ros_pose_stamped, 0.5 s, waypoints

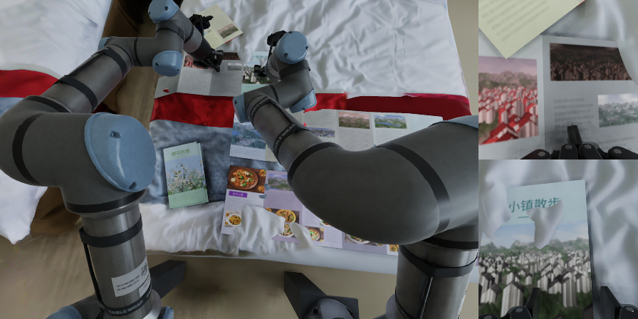R 810 -103 18, 40 12 -91, 0 -99 -13, 60. L 843 103 20, 17 -34 -92, 0 -94 35, 1. Camera 256 -61 738, 29 6 -96, 8 -100 -4
right_pose: {position: {x: 0.8105, y: -0.1031, z: 0.0182}, orientation: {x: -0.977, y: 0.012, z: -0.204, w: 0.065}}
right_gripper: {position: 0.0605}
left_pose: {position: {x: 0.8430, y: 0.1029, z: 0.0204}, orientation: {x: 0.981, y: 0.014, z: 0.084, w: 0.177}}
left_gripper: {position: 0.0006}

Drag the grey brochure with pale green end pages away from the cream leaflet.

right_pose: {position: {x: 0.8104, y: -0.1033, z: 0.0189}, orientation: {x: -0.977, y: 0.011, z: -0.203, w: 0.067}}
right_gripper: {position: 0.0602}
left_pose: {position: {x: 0.8426, y: 0.1030, z: 0.0180}, orientation: {x: 0.981, y: 0.015, z: 0.084, w: 0.176}}
left_gripper: {position: 0.0000}
